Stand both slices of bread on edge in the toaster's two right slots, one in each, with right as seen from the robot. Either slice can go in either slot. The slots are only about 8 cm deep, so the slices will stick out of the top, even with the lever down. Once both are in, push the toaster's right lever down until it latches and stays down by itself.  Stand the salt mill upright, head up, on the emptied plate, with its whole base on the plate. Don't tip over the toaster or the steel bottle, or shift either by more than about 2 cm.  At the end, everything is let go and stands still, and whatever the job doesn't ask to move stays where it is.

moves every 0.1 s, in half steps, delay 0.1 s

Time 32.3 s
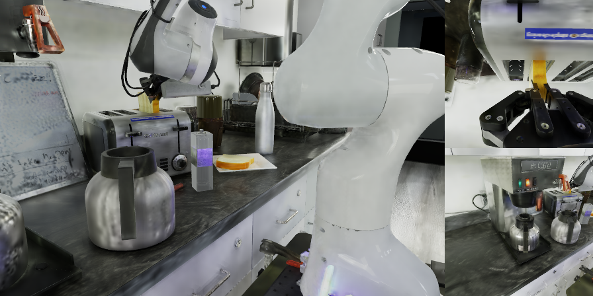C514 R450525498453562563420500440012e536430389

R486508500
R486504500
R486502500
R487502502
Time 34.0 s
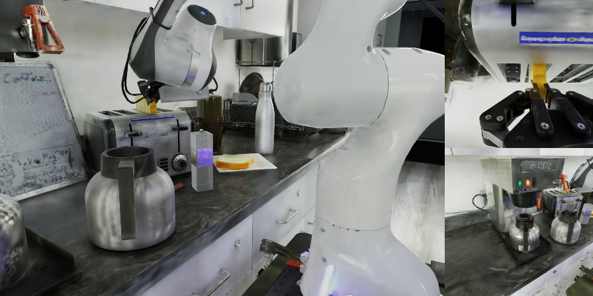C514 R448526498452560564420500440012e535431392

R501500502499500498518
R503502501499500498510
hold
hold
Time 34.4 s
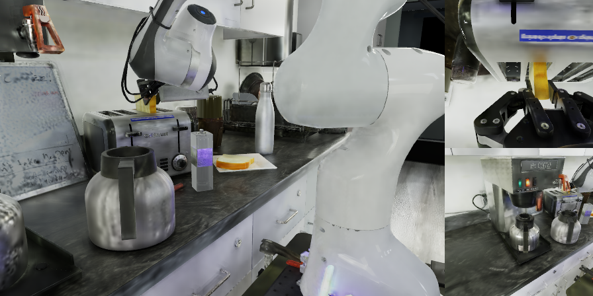C514 R448525498452560564420500440030e535431392

hold
hold
hold
hold
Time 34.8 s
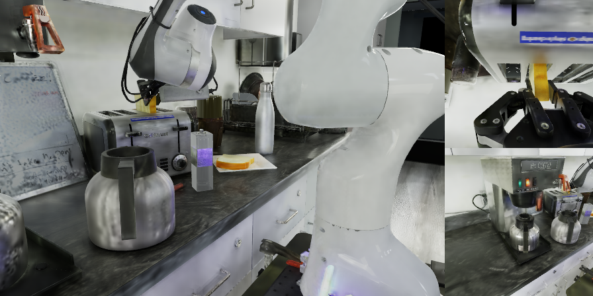C514 R448526498452561563420500440030e535431392

hold
hold
R516472477
R533448456
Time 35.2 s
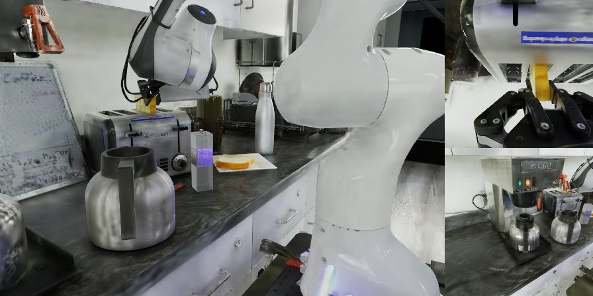C514 R448526498452561563420500440030e536431391

R555428441496500498500
R582422428493504493500
R594432436488506486500e597476372
R592440443483508485500e612482398
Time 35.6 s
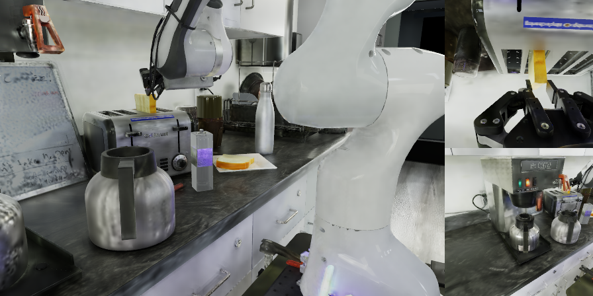C514 R452518495451561562422501438030e540428382

R598436448474506479500e636490413
R601442456467502476500e640498432
R603446464465500473500e627504448
R592464479467492472500
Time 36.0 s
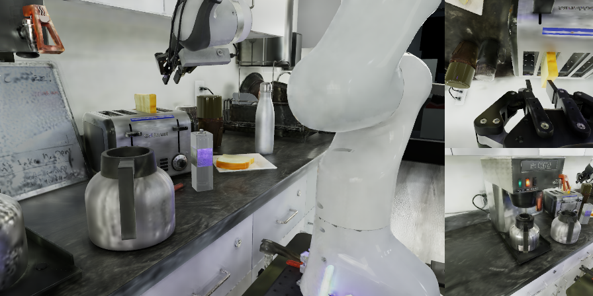C514 R466509492462573557419504441030e553427371

R574488491469488475500
R556526511470482474500
R545550527472478473500
R532570541476474475500
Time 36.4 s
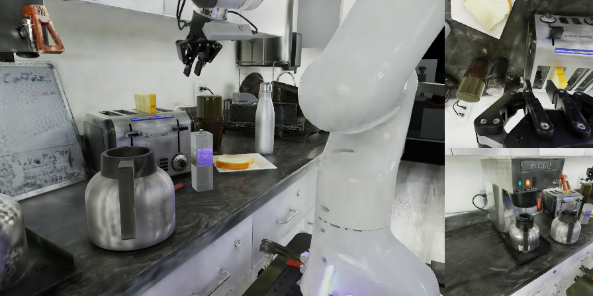C514 R480506491470586542423504436030e563427369

R523582555479472476500
R515584558483474478500
R510588561485474478500
R507590563488474479500
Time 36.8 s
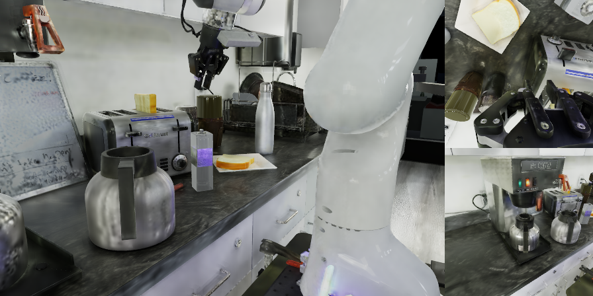C514 R486518496475593526434503425030e556427378

R508592565488474479500
R505574554492480481500
R508574558492482481500
R509578557490480482500
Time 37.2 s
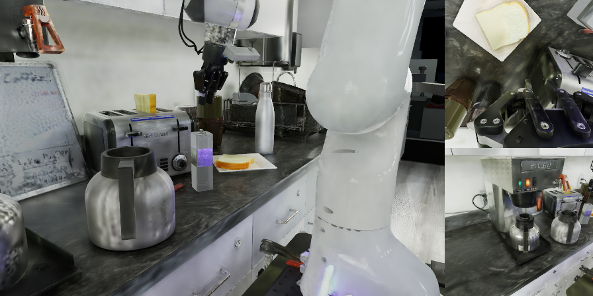C514 R488529502479596517444502417030e544429387

R512580557490478482500
R514568553494484485500
R516562552494486485500
R514556546495488486500
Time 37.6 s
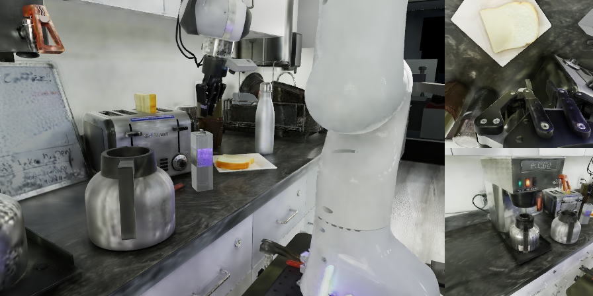C514 R489539507483598510453500412030e535432394

R514550542495490489500
R514546539495492489500
R511540534496492491500
R509536530499494491500
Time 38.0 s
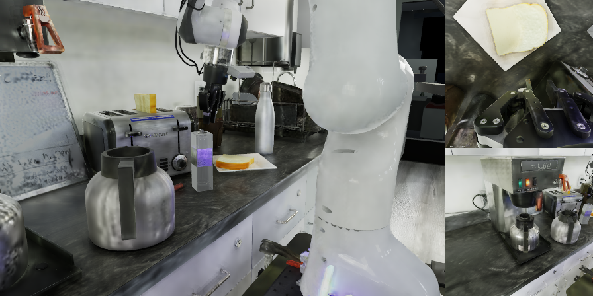C514 R490543510486599506457499410030e530435398

R509532528499496491500
R510532525498496494500
R508530523498496494500
R510530522498496494500
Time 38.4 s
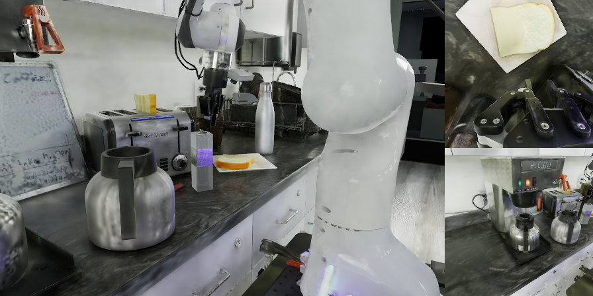C514 R490547512488599504461499408030e527437401

R509526520498498494500
R507520517
R506516515
R505514514
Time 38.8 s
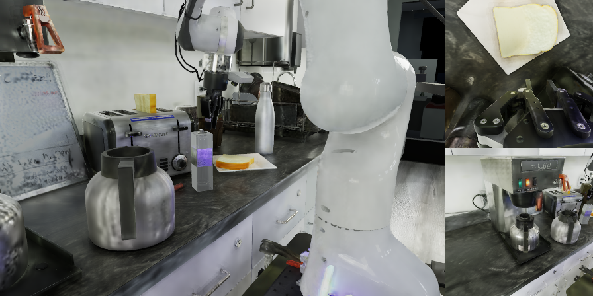C514 R491548513489599503462498407030e525438403

R506514513
R506514513
R508514512
R504510509
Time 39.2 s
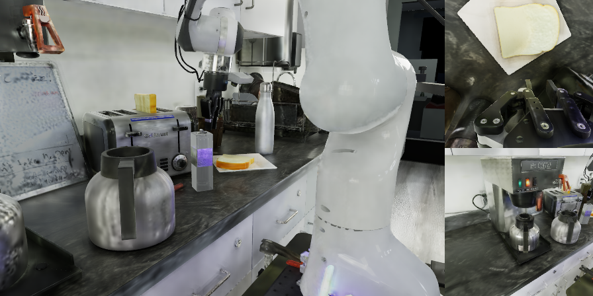C514 R491549514490599502462498408030e525439404

R502506506
hold
hold
hold
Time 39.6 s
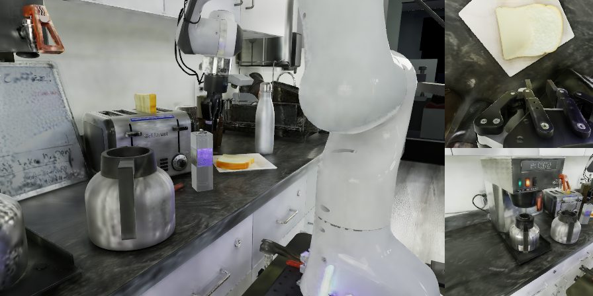C514 R491550514490600502462498408030e524440405

hold
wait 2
R506528498502496496515
R511558498501492494515
R511568495500490493512
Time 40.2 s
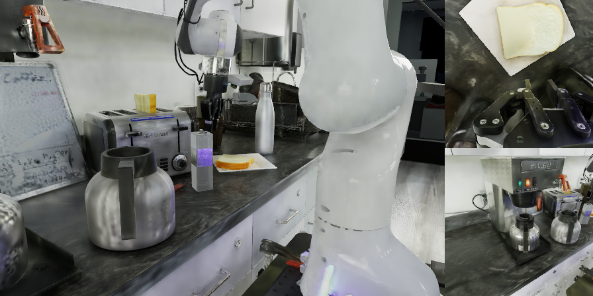C514 R491552515491600503463499407042e523441406

R514582495499488491513
R511580495498486494509
R509572496499488496509
R507562496499492498500
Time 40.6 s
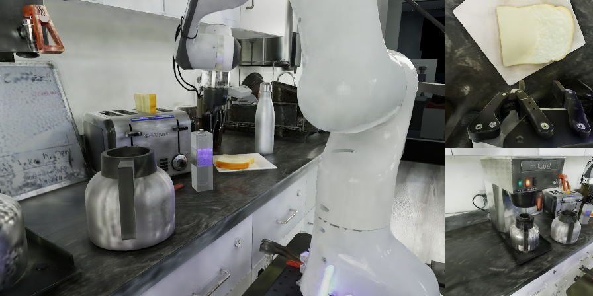C514 R493563514495600502467500405055e520444409

R503550498
R501542497
R501534497
R499524496
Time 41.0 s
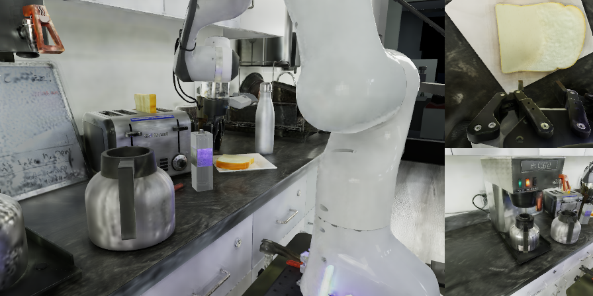C514 R493569515496600501468500405054e518446411

R499522496
R499520496
R499522496
R499524496
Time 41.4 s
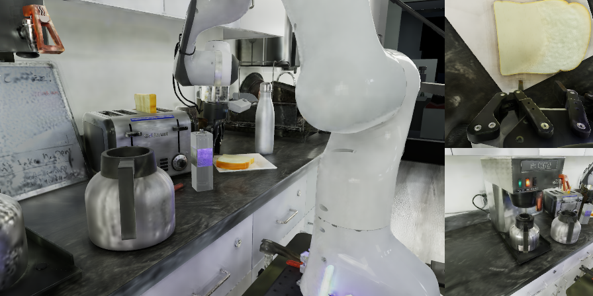C514 R493572515496600501468500405054e517447413

R499522496
R499518496
R502512496
R502508496
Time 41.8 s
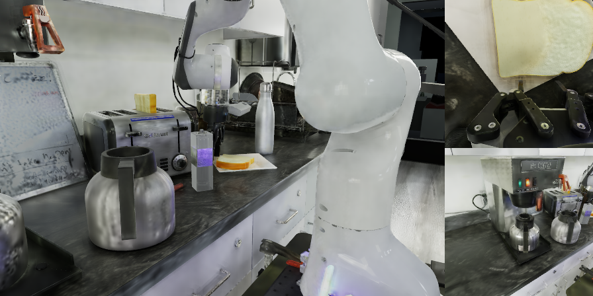C514 R493574515496600501468500405054e517448413

R501506497
R499504496
R499504496
R501504494
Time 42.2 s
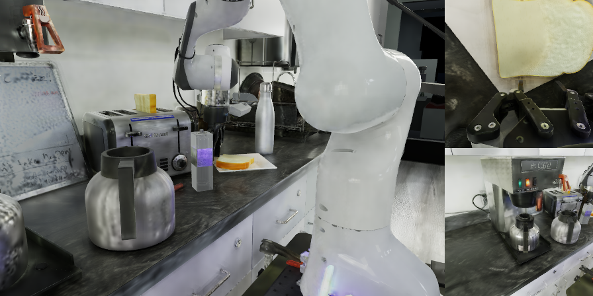C514 R493574515496600501469500405054e517448413

R501504494
R502504496
hold
hold
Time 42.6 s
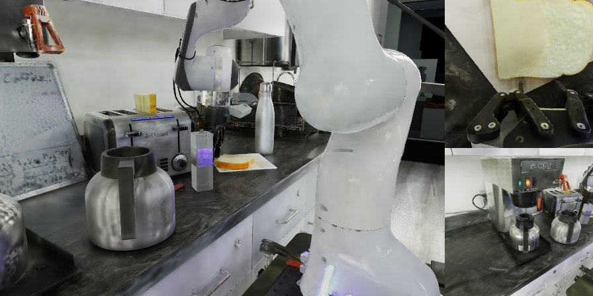C514 R493575514495600501469500405054e517448414

hold
R513498498
R527498496
R537496497
R544494497
R547492497
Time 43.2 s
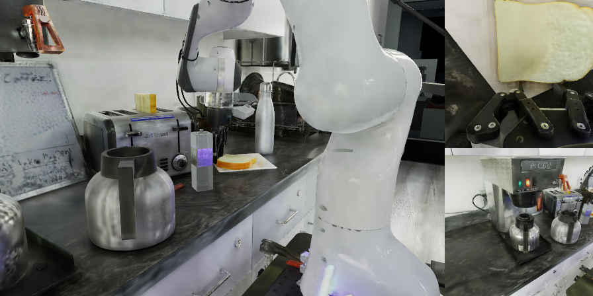C514 R496576515495600501469500405054e518448414

R548490496
R548490496
R545488496
R545486496
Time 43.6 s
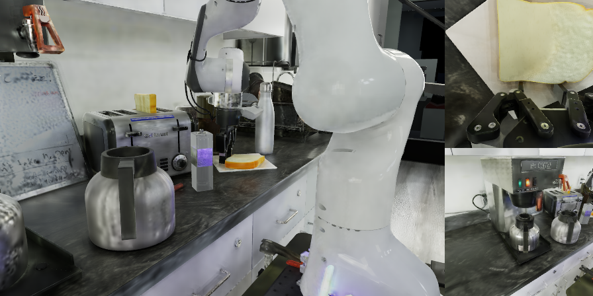C514 R504576515495600501469500405054e520448415

R545486496
R544486497
R538486496
R533488495
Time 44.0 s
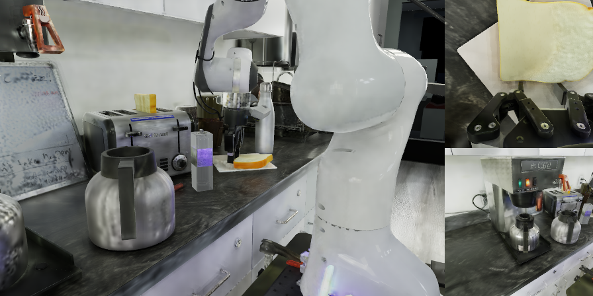C514 R510576516495600501469500405054e522447415

R523488494
R518488495
R518488495
R521488495
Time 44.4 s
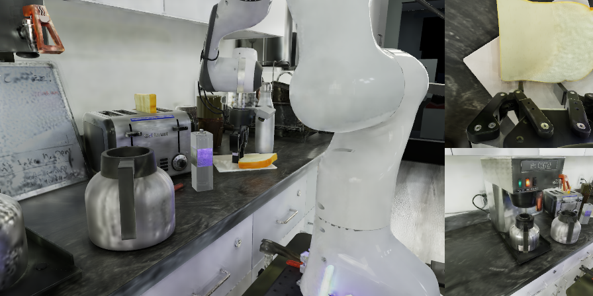C514 R513576516495600501469499405054e524447416

R524488496
R521486495
R515486494
R508486494
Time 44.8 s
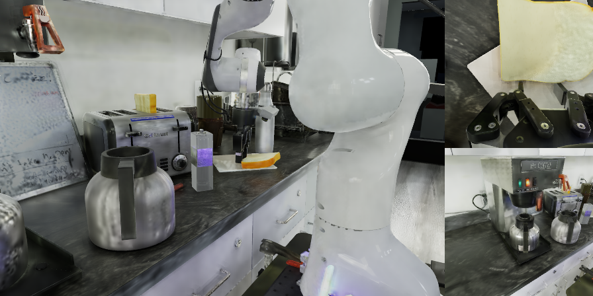C514 R516576516495600501469500405054e524446416

R506488494
R503488493
R503488493
R503490493
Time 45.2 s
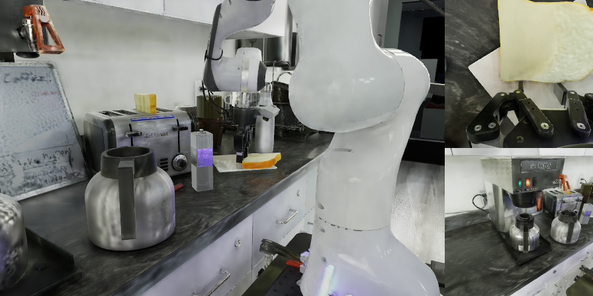C514 R516576516495600501469500405054e525446416

R503492493
R501496494
hold
hold
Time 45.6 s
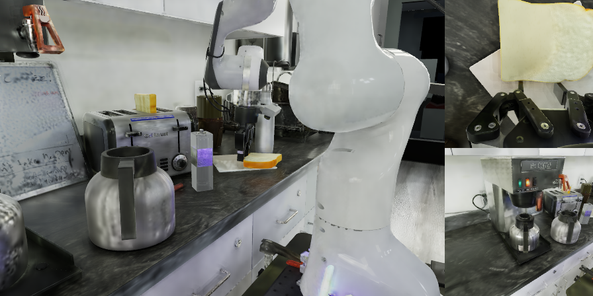C514 R517574516494600501469500405054e525445415

hold
hold
hold
hold
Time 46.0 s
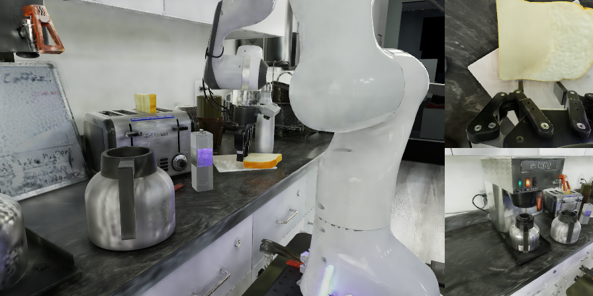C514 R516574515495600501469500405054e525445414

hold
R501466502
R501432502
R509412492493506504500
R517404482488512508500
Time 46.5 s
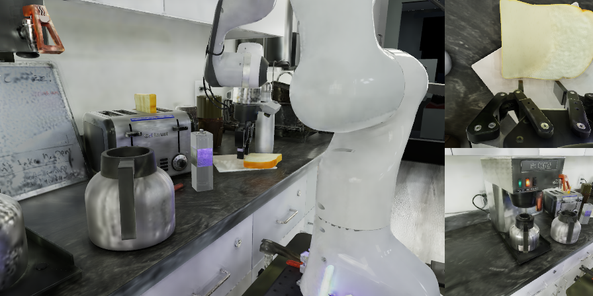C514 R517569516494600502469500405054e527443412

R534414468480522516500
R544426458475528520500
R551440454470532523500
R549446455469534526500
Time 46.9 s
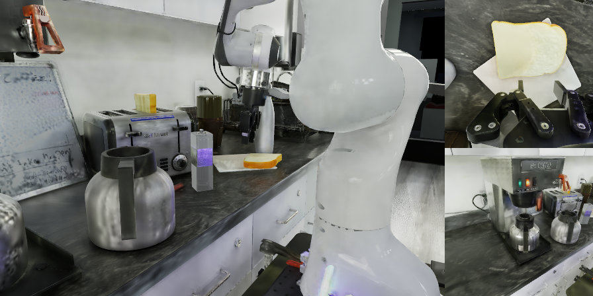C514 R521559511487599494461489408054e532439409

R545452460470536527500
R542454466470536527500
R539460476470536527500
R539466483470536527500
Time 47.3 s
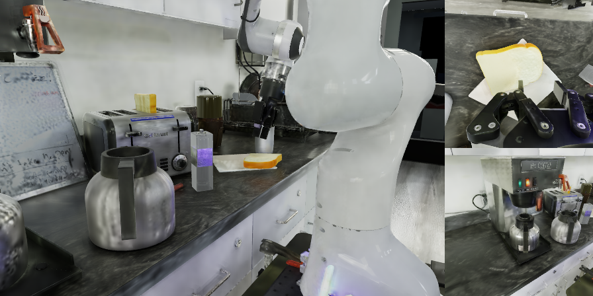C514 R530554503471594482450470419054e539437408

R538478496470536527500
R541488506469536526500
R542506520466536525500
R543518531465534524500
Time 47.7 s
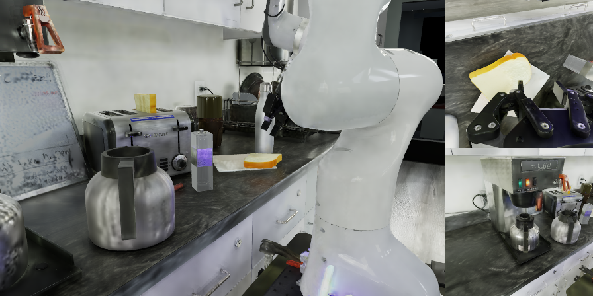C514 R535549499454585476443451434054e543438410

R543534546465534524500
R556542554465536526500
R580552564464540529500
R500500500500500500500
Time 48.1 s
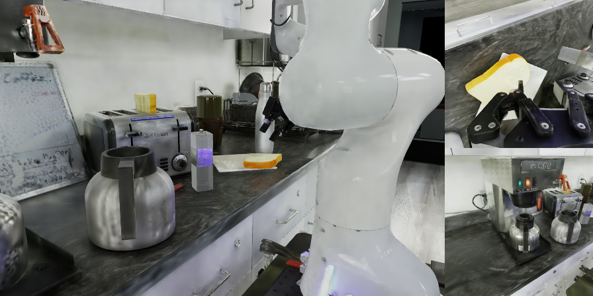C514 R533552500445578472441439446054e542442417

R500500500500500500500
R501490494
R505490497
R504492495e503492491
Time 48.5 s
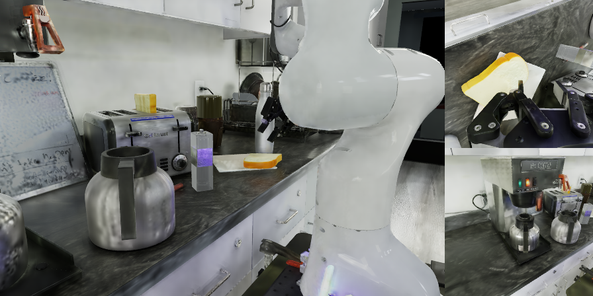C514 R532552500444578471442439447054e542442417

R504494495
R504498495
R504500495
R504500495
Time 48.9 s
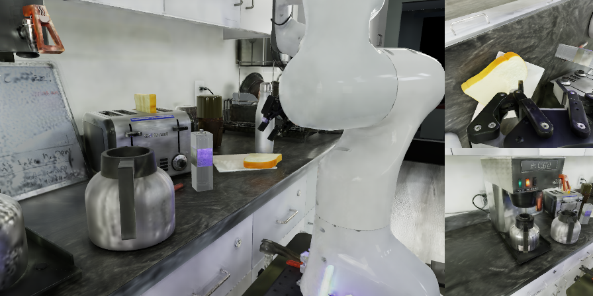C514 R532551500444578472442439447054e542442417

R502500496
R503500498
hold
R504502499
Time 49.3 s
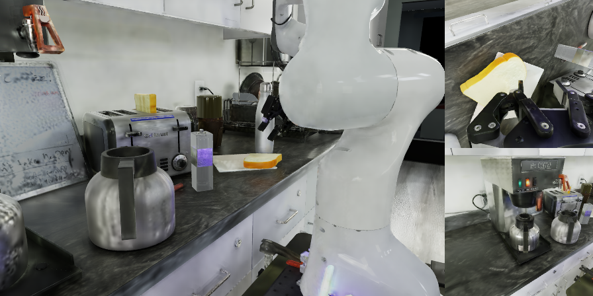C514 R532551499444578472442439447054e543442416

hold
hold
hold
hold
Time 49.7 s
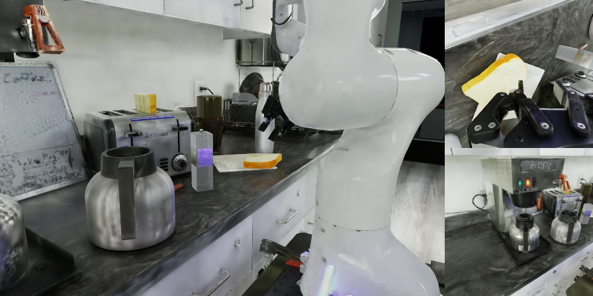C514 R533552499445578472441439446054e543441416

hold
R479494502503504491500
R459490504507506481500
R449486503509510477500
R450482500507512478500
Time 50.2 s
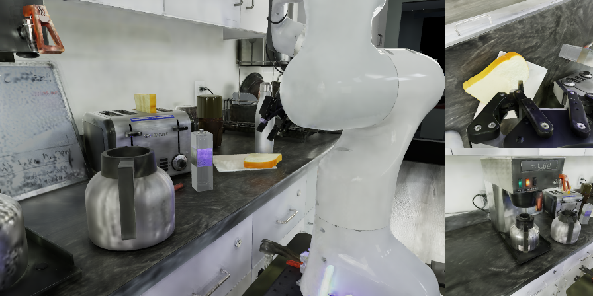C514 R530552500449582474437444446054e542440414

R462480501505520479500
R478482503505526479500
R488482508504534478500
R492480510504540478500
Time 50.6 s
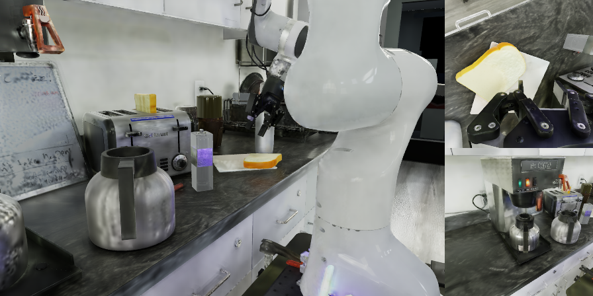C514 R524549502459589483425456451054e540436406

R495480513503542479500
R497480514503544479500
R503484515501544480500
R507488517502542482500
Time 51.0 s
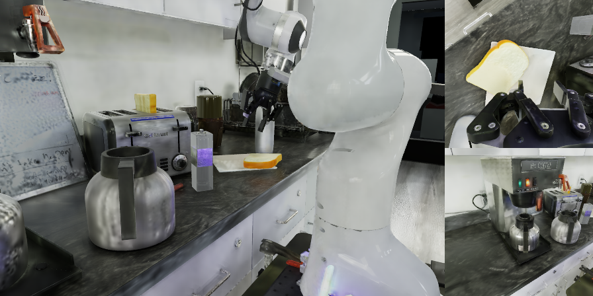C514 R523547505466594492413465465054e541434401

R513492523502540482500
R518494526502540482500
R523496530502540482500
R527500533502540482500
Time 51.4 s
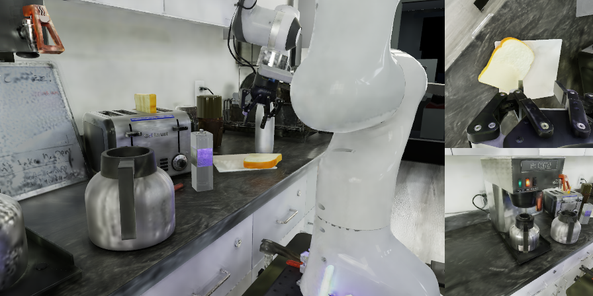C514 R525546508475597500405475482054e541433399

R533502538502540482500
R538506542502540482500
R544512547501540480500
R549518554500540478500
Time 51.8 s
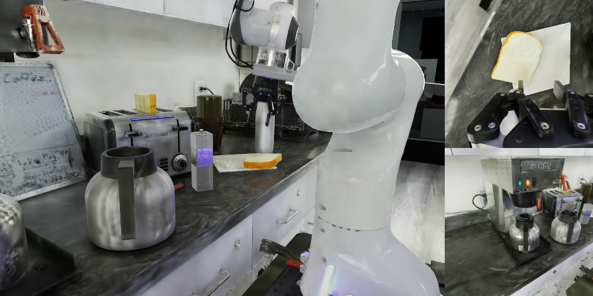C514 R529545513484598507401484503054e540433399

R549520558500538478500
R546518561500534478500
R539516558499528481500
R529512546499520484500
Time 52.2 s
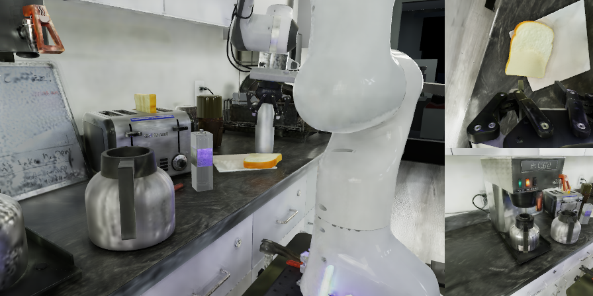C514 R536547518493599510402491519054e537434402

R524510542498518487500
R522508536499516488500
R522506536499514488500
R522506533499514488500
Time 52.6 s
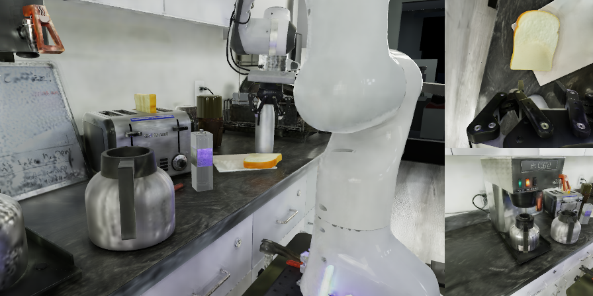C514 R538548521497599511404494526054e534436404

R522508533499514488500
R521508534499514488500
R519508531498512489500
R514508527498508489500
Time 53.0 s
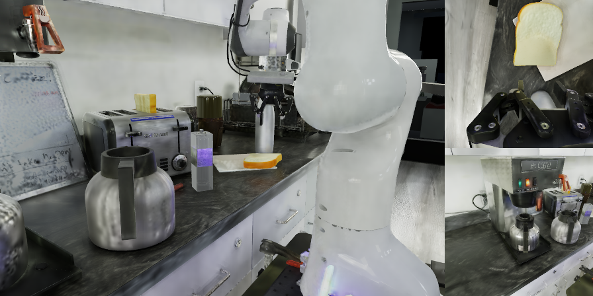C514 R540548524500599512405496532054e533437406

R510506522497506492500
R510506518497504492500
R508504516498504494500
R507504514497502495500
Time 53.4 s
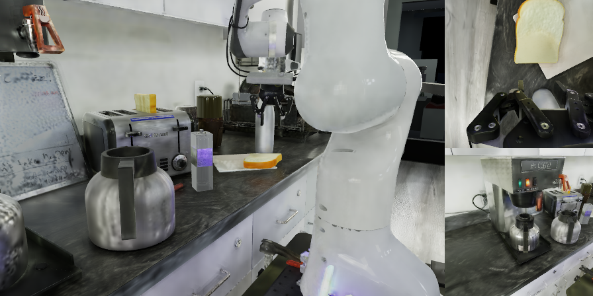C514 R541548525502599512406498533054e532438407

R506504513497502495500
R503504508
R501504502
hold
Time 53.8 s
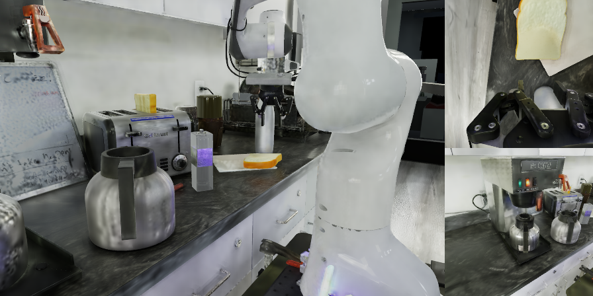C514 R541549527504599511406500534054e530439409

R499498496
R499498496
R499498496
R499498496
